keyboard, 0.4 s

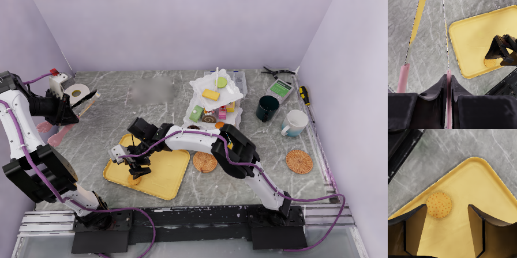R -223 870 355, -69 61 -40, -55 -8 83, 64. L -382 684 460, 51 72 48, 80 -18 -58, 5. Camera 941, 1 85 53, 100 -2 0

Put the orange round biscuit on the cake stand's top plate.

R> a1 r1 L> x5
